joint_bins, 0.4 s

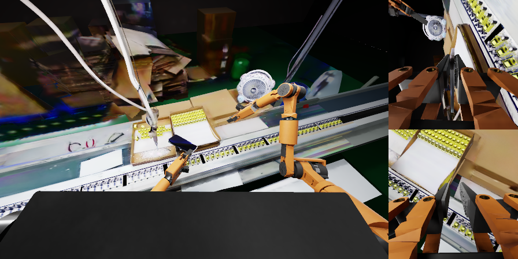R joints 142 -82 -90 -77 31 108 -40, 584 -220 339, 32 38 -87, 76 -65 0, 18. L joints -61 -93 152 -116 63 40 53, 390 19 288, 82 -44 -35, -31 16 -94, 7. Torso joints 22. Base. Camera 55 -2 921, 61 0 -79, 0 -100 1

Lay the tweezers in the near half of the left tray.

128 128 128 128 128 128 128 65 128 128 128 128 128 128 128 0 128 142 124 120
